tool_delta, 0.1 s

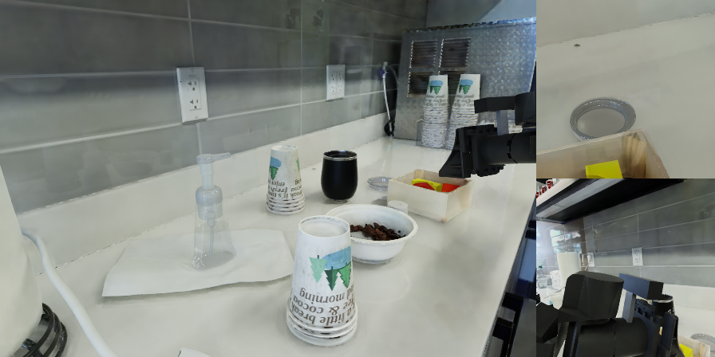R 398 230 717, -39 26 88, 92 2 40, 46. Camera 315, -1 31 95, 100 3 0

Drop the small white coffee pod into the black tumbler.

R547499485506503494501
